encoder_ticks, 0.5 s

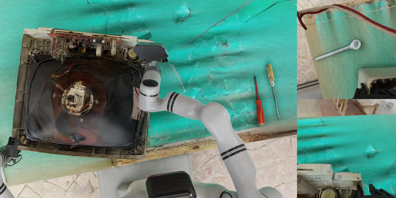R joints 89 110 -155 -44 -125 -68 265, 512 -81 112, 53 -24 -81, -23 -96 13, 23. L joints -6 -87 61 84 133 107 -237, 243 464 102, 12 -7 -99, 97 -23 13, 23. Camera 253 97 1449, 7 -9 -99, -15 -99 8
3066,3294,287,1545,630,1277,5062,23,1984,1053,2741,3008,3560,3262,-649,23

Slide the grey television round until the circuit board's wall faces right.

3059,3289,281,1563,642,1244,5053,17,1961,1042,2728,3007,3563,3245,-638,17
